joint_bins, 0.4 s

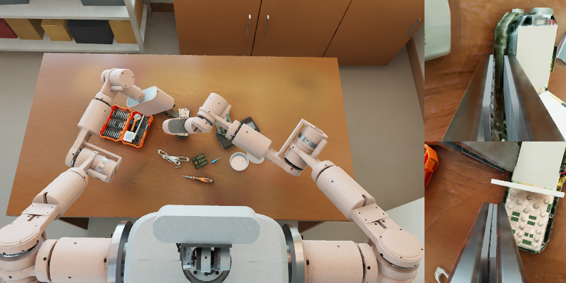R joints -34 111 31 -50 28 70 51, 498 120 73, 38 31 -87, 20 -95 -25, 0. L joints -134 -96 112 -50 -44 81 -18, 565 141 22, -1 -58 -82, -2 -82 58, 5. Camera -28 -7 1246, 37 0 -93, 1 -100 1

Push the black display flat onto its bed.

128 128 128 128 128 128 128 0 127 131 137 129 120 123 126 14
